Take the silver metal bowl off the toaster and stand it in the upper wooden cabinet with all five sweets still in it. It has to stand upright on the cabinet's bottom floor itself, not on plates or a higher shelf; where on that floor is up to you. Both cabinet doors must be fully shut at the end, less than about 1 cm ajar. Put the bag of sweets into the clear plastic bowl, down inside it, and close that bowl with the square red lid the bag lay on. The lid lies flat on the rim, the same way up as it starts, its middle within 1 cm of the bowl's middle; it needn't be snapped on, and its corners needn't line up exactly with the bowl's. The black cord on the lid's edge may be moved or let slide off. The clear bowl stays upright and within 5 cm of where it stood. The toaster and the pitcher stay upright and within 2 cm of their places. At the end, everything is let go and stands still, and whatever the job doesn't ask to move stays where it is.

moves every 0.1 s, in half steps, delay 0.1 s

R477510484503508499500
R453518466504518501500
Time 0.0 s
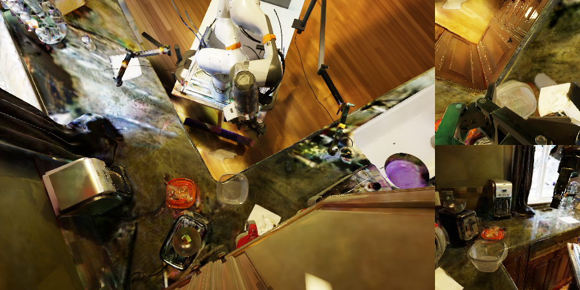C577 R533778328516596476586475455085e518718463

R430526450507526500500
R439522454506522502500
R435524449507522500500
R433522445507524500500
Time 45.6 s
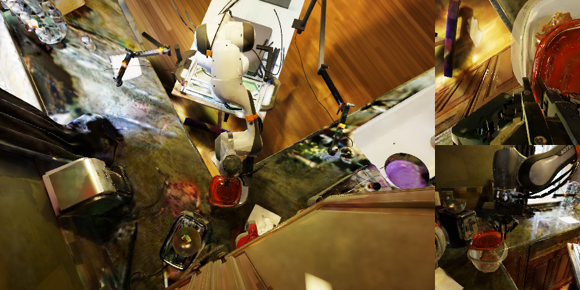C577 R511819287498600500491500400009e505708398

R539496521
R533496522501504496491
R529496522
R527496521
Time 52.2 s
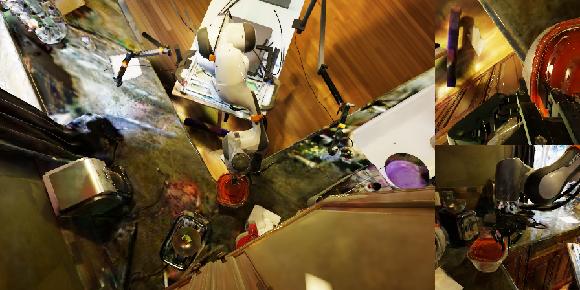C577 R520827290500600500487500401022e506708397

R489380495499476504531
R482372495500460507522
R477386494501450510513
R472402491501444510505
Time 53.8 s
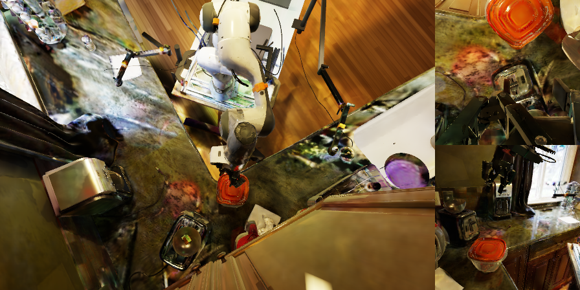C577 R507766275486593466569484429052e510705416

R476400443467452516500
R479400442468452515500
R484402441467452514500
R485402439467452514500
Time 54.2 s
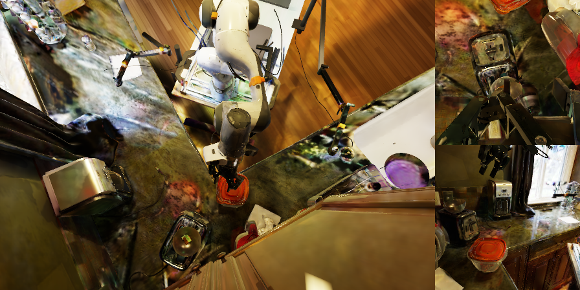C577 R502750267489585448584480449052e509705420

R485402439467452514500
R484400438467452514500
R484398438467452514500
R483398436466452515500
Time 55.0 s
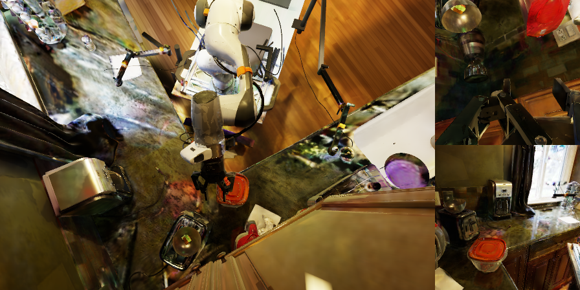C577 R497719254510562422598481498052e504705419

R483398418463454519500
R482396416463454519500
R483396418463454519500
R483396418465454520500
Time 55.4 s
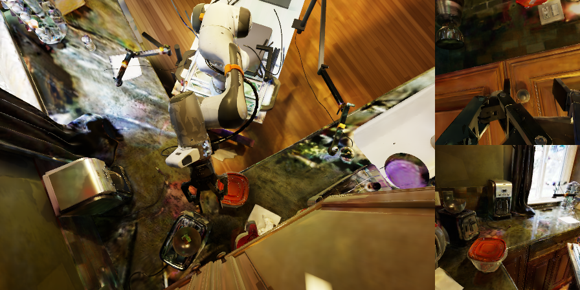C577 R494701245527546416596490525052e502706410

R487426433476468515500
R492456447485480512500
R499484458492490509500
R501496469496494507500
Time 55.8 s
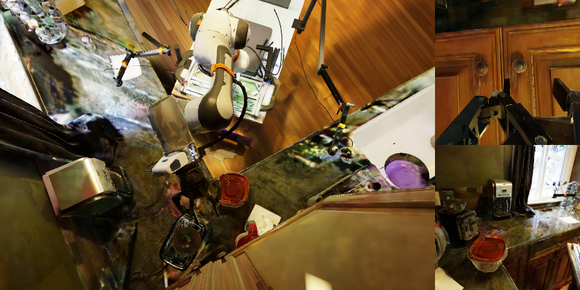C577 R492692240535540415593497537052e500707403

R498500477497496505500
R496502481
R496502485
R493504488
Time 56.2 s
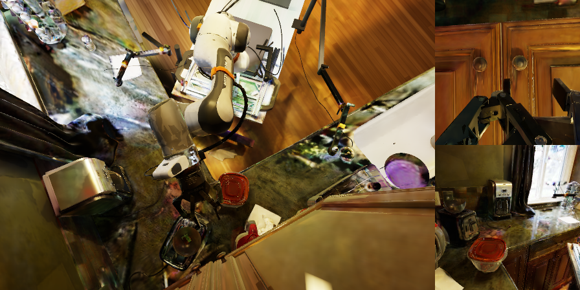C577 R493692238536539415592500539052e500708400

R494502494
R494500498
R496500502
R498500503
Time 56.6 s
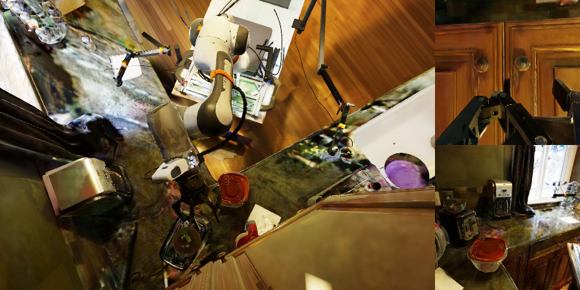C577 R492692236536539415592500539052e500708399

hold
R502500504
R502500504
R503500502
R503500502
R502500504
R502500504
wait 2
R512512479
R522524452
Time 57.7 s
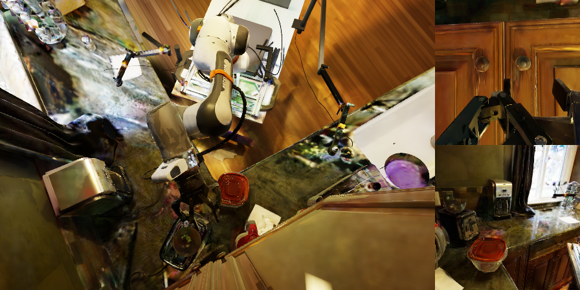C577 R492692236536539415592500540052e500708398

R526528440
R528534420
R525530409
R524524410
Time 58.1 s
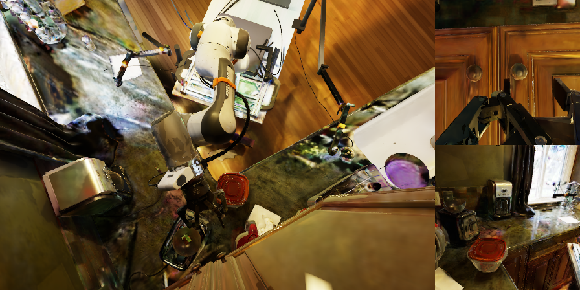C577 R497698230538541417591500541052e501710393

R518512427496504499500
R515506435497506498500
R514500444497506498500
R513498448497506498500
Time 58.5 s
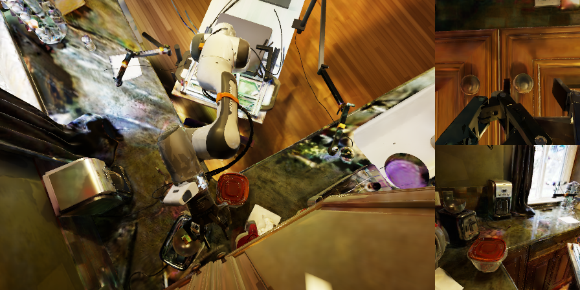C577 R499701222538541417591500541052e501713386

R514500451497506498500
R511502455496506499500
R512502457496506499500
R512502460496506499500
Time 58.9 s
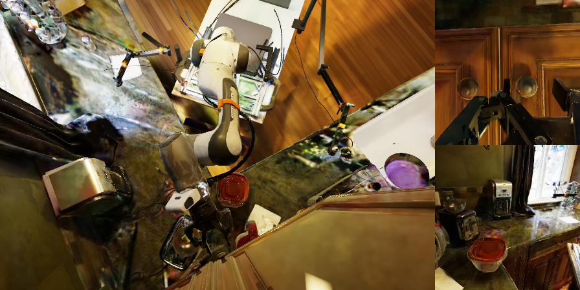C577 R501702219538541417591500541052e501715382

R511500462497506498500
R511500462497506498500
R510498468497506498500
R509496472496506499500
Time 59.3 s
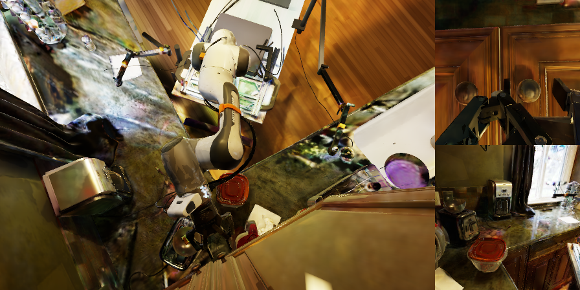C577 R501703216538540417591500541052e501716380

R508494477
R506494480
R505494482
R505494482
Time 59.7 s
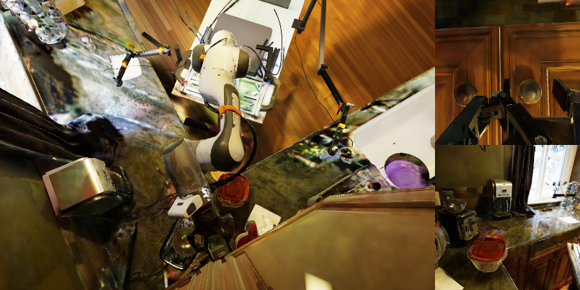C577 R502703215537540416591500541052e501717379

R506496484
R503500488
R497500493
R494500498
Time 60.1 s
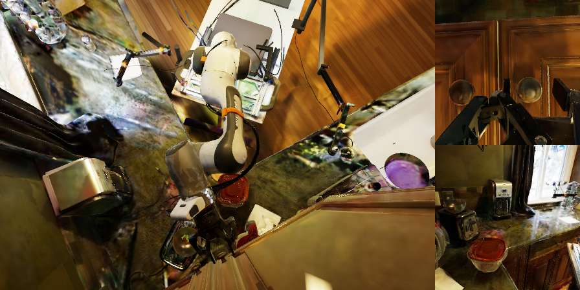C577 R503703213537538415592500539052e502717378

R492500502
R495500504
hold
R502502504
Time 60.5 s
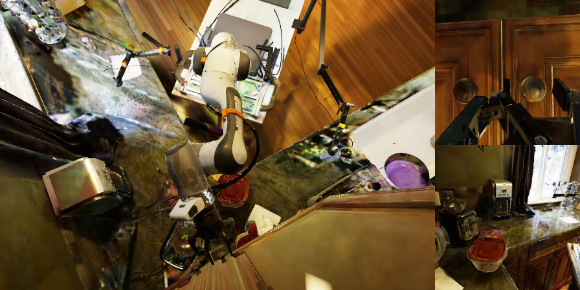C577 R502702213536538415592500539052e502718377

R502502504
R502502504
hold
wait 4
R501502503503498499460
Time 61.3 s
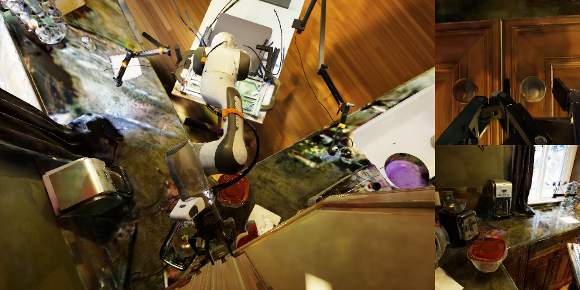C577 R502702213536538415592500539052e502718377

R501502503503498499460
R501502503502498501460
R499500502500498500461
R502498501500498500470
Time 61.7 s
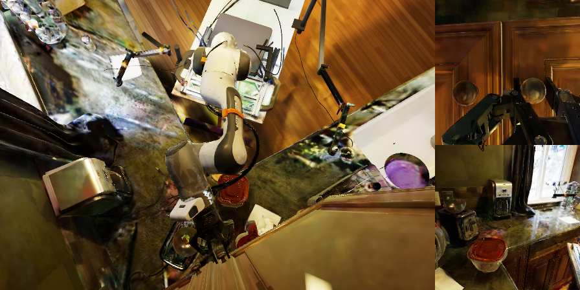C577 R502703213536539415592500539031e502718377

R502498501500498500470
R502498501500498500470
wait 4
R495498514500502500490
R491498528500508500490
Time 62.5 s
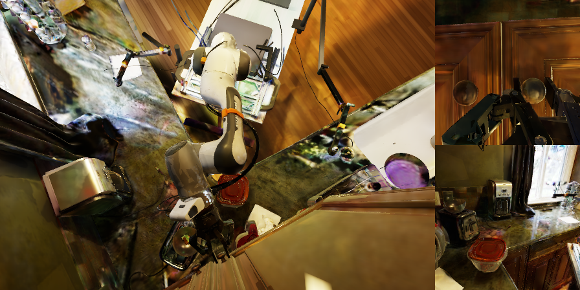C577 R502703213536539415592500539031e502717378

R480498554500516500490
R471498579500524500490
R468498601498530499490
R466498615498532499490
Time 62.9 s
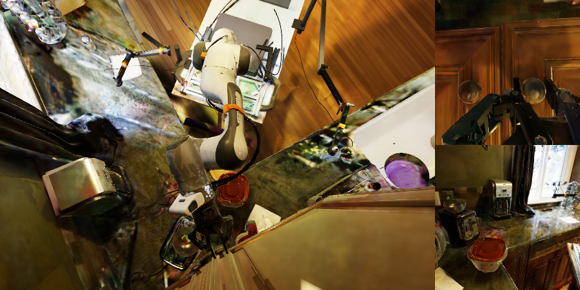C577 R500703217532541414594500535031e502714383

R466498622496534499490
R476498600494526498490
R481498600494526498490
R483498604494528498490
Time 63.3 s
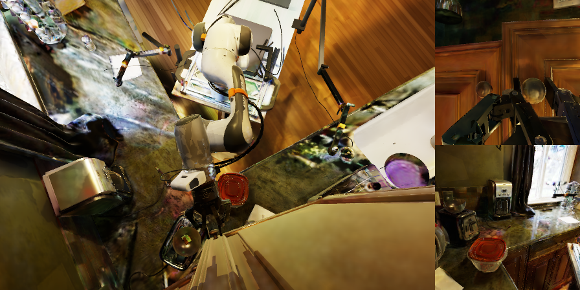C577 R496703230520542411597500522031e502708398

R485498613494530498490
R489496591493524500490
R493496596491524499490
R498496600491526499490
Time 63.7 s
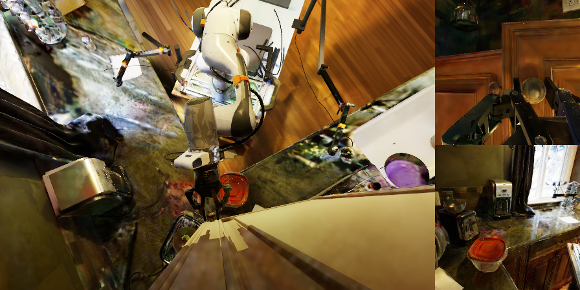C577 R494703242509542410599500511031e503706411

R498496610491528499490
R500496589491522499490
R505496593490524501490
R507496597490524501490
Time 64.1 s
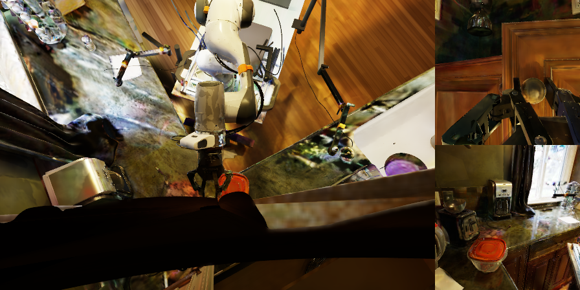C577 R493703254499543410600500499031e505705424

R511496606492528502490
R511496584492522502490
R515494589492522502490
R520494593492524502490
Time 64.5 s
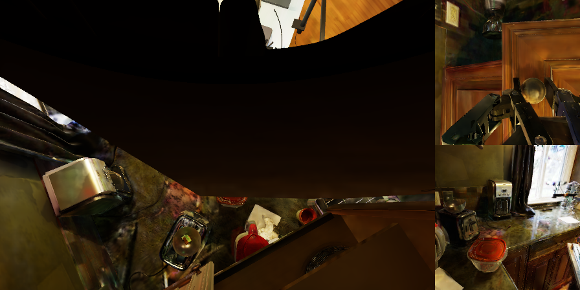C577 R493703267487542410599500486031e513707436

R523494602492526502490
R521494584492522502490
R526494587492522504490
R531494591492522504490
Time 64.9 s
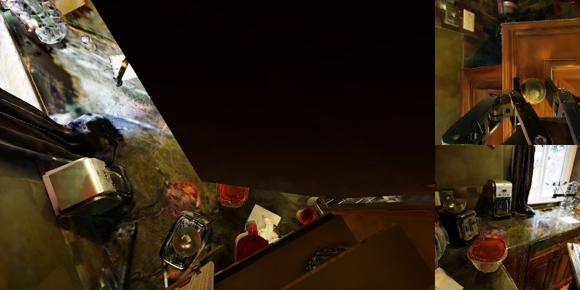C577 R495703279477542412597500475031e522711446

R535494598492526504490
R530494581492520504490
R536494582492522504490
R540492584492522504490
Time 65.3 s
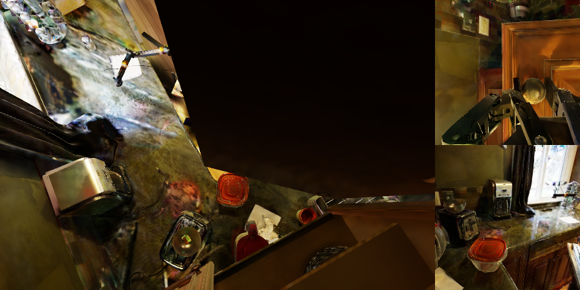C577 R498703289468542415594500465031e530716453

R543492590492524504490
R537492571492518504490
R541492571491520506490
R546492572493520507490
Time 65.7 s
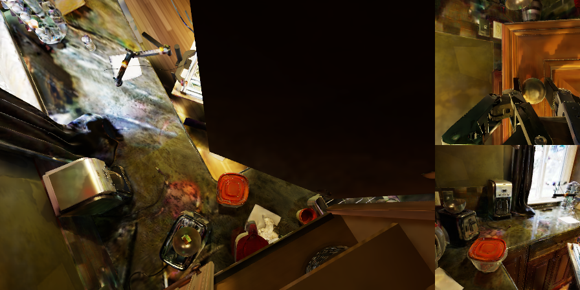C577 R503703301459543419589499454031e539724461

R550492580493524507490
R541492561493518507490
R547492563493518507490
R550492562494520506490
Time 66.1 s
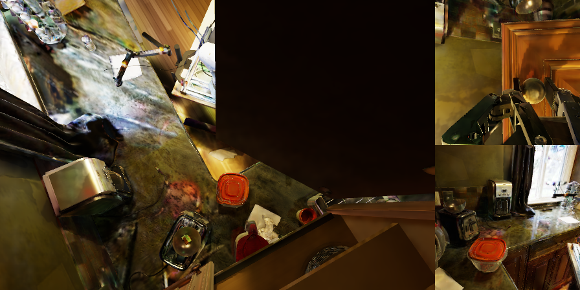C577 R510703313449542425583499444031e546733466

R555492568496524507490
R545492552496518507490
R549492552496520507490
R554490553497520505490
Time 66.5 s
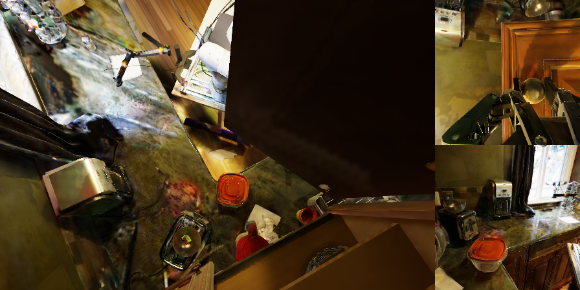C577 R517704322441541431576499435031e552740469

R561490560497524505490
R548490544497518505490
R552490545497520505490
R556490545498520506490
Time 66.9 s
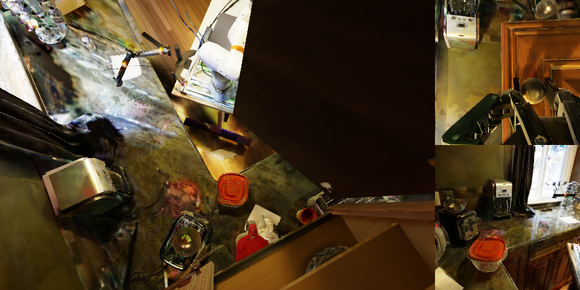C577 R524704330434541437569499428031e556745469

R565490551499524504490
R552490537499518504490
R556490538499520504490
R561490539499520504490
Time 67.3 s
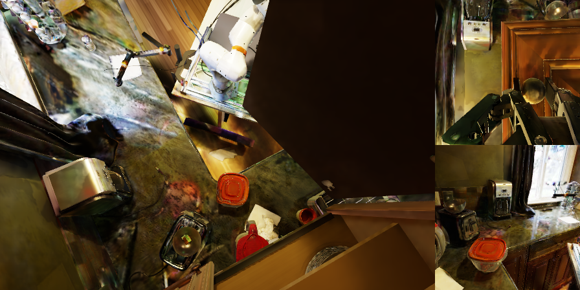C577 R533704338427540444561500421031e560749468

R569490544499524504490
R555490532499518504490
R558490532499520504490
R556490528501518503490
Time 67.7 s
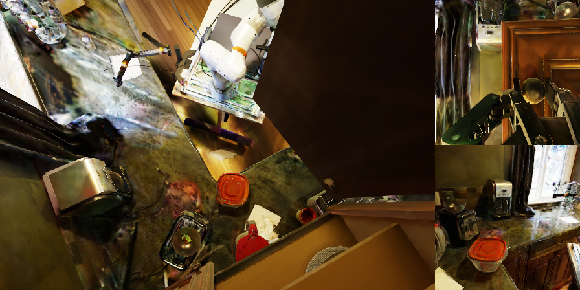C577 R543704344421540452552500414031e564751464

R557490526501518503490
R552490523501516503490
R543490519501514503490
R528490512501510503490
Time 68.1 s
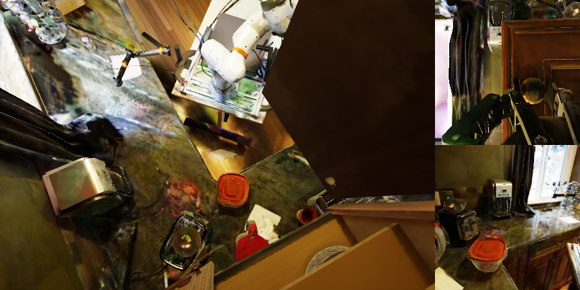C577 R551704349417539460544500410031e568752459

R522490507501508503490
R518490505502506501490
R518490505502506501490
R517490504
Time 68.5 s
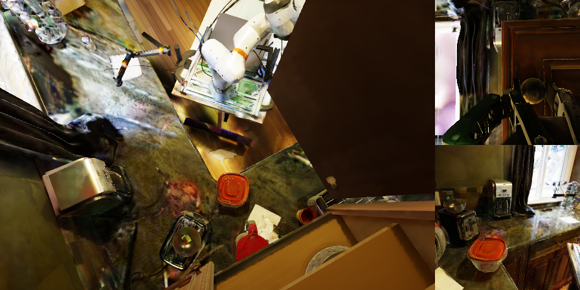C577 R555704351416539463540500408031e570753456

R516490506502506501490
R516490506
R514490505502504501490
R509490501
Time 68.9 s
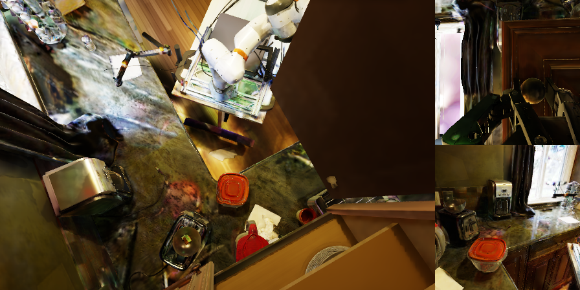C577 R558704352414539466537500407031e572753453

R504490501
R501490498
R498490499
R497490498
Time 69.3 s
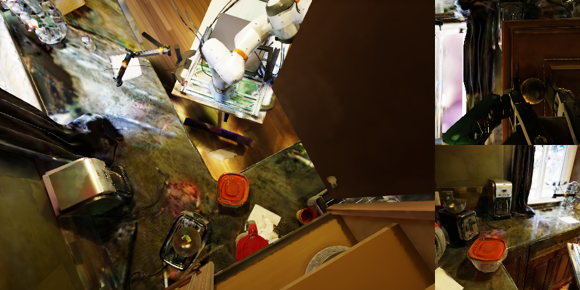C577 R559704352414539467536500407031e572753452

R497490498
R497490498
R497490498
R497490498
R497490498
R497490498
R498490499
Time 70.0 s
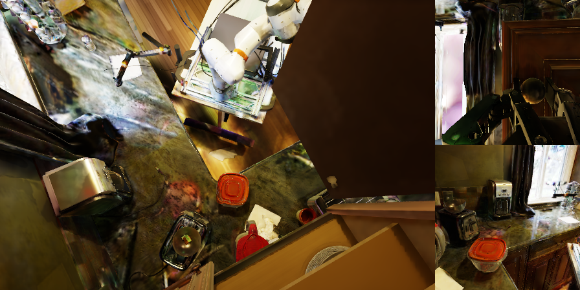C577 R559704352414540467536500407031e572752452

R499490497
R499490497
R499490497498500503525
R501490498498500503525
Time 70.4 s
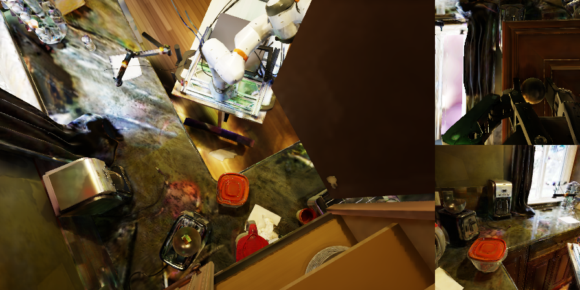C577 R559704352414540467536501407031e572752451

R501490498498500503525
R503508492498498499517
R506522487499500497508
R506524487
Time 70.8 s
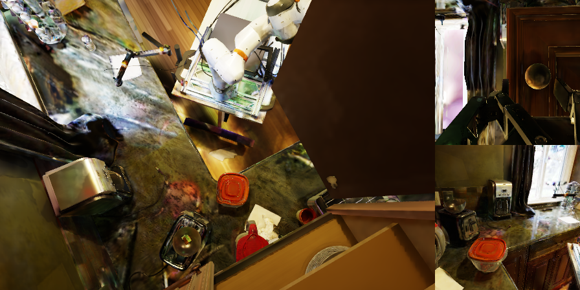C577 R558700353413538467536501407056e572752451

R505524489
R504522491
R502518494
R499512497
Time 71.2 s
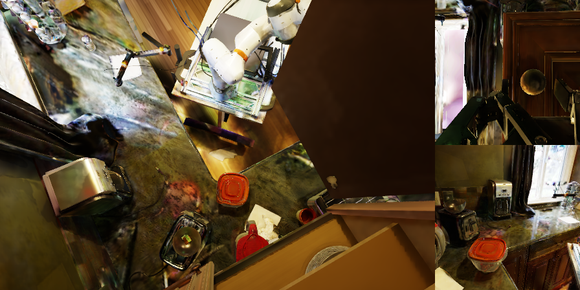C577 R559702352413538468535502406056e573752450

R500506500
hold
hold
R499500504
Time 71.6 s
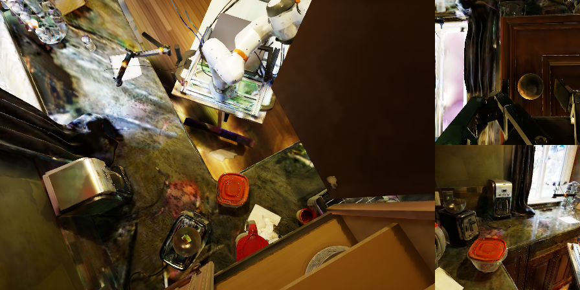C577 R558703351414539468535501406056e573752451

R499500504
hold
hold
hold
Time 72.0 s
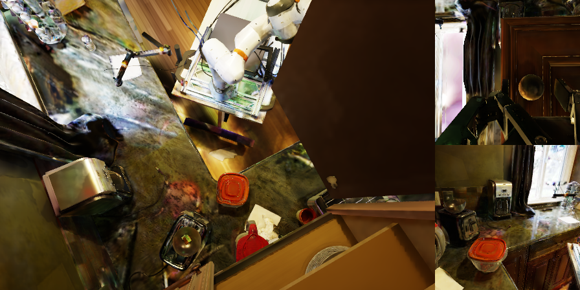C577 R559703352414539467536500407056e572752451

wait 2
R526498515
R553498529
R551498527
R545508552502500497500
R528518569504502493500
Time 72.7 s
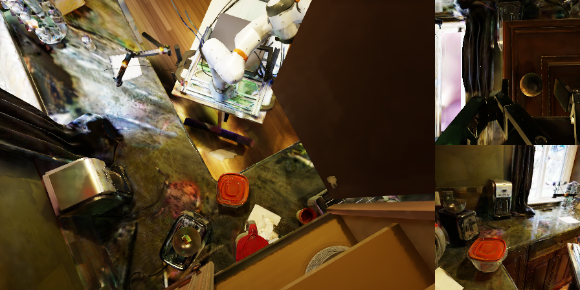C577 R564702355414538465537500407056e572753452

R517524574507502490500
R505526585506500487500
R493528592507498486500
R481532596508498484500
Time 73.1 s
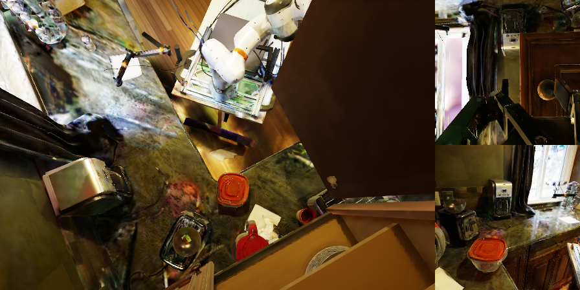C577 R565705366416543466538499407056e570754457

R481530579509500487500
R468536573509498487491
R459542569510498485491
R448546574511496483494
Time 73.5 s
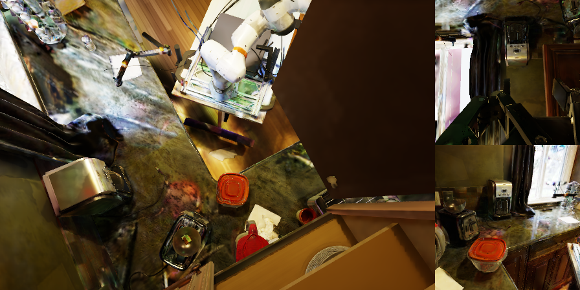C577 R562708376420548465539498408049e566755465

R457540560511498488500
R445540542511494491500e454510558
R432542522511492491500e446508558
R414544510512492489500
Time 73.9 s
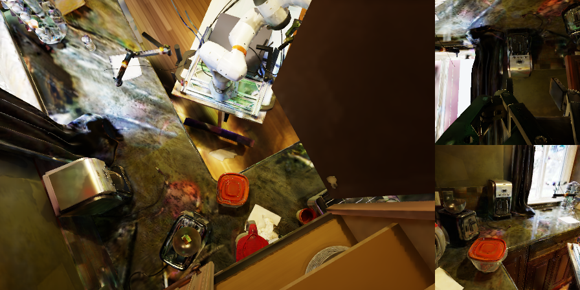C577 R554713383425556465542499409046e559757474

R428532502507494493500
R423528492506492494500
R421526481507492497500e450500539
R411528474506490499500e447498539
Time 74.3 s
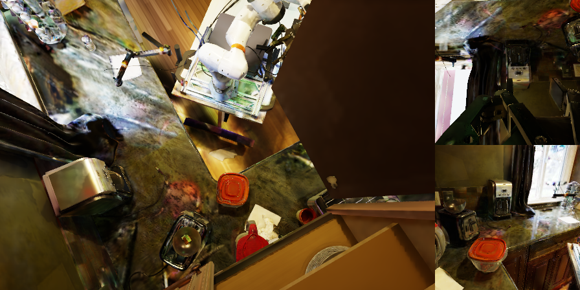C577 R545718382430562464545499411046e553757480

R427520480506492502500
R424520477507492500500
R422520476507490500500
R411520471507490500500e449488526
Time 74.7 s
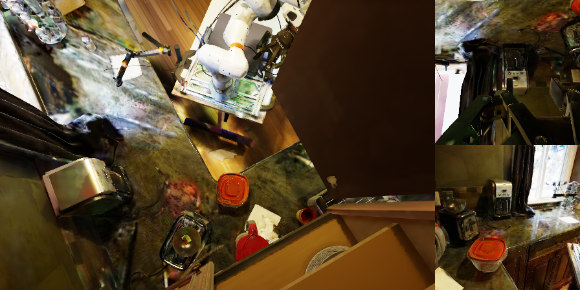C577 R535722378434565462549499413046e546756484

R425516479507492500500e451488523
R426518477507490500500
R426520470507488500500
R416520463508486498500
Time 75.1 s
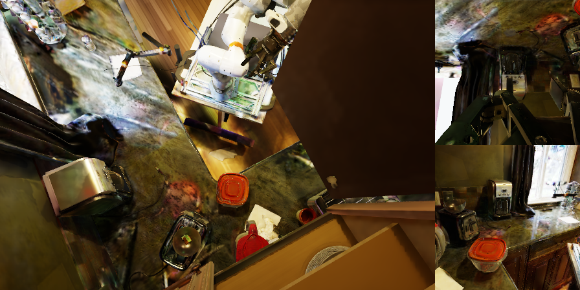C577 R524725374438568461552499415046e541755487

R431516470507490500500
R431516463508488498500
R433518457507486500500e456472504
R425520450508484498500
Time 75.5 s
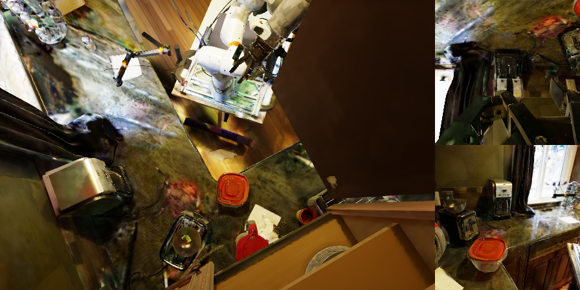C577 R514729369442570459556498417046e536754489

R439516459507488500500
R441518451509486501500
R443518445509484501500
R437520436509482501500
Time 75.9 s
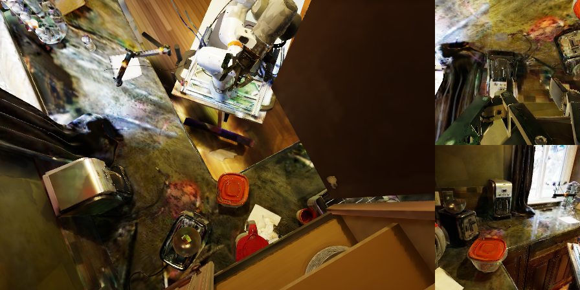C577 R504733361447573456562498421046e531750489

R446514447509486501500
R450516442509484501500
R453516434508482503500
R449518425508480503500
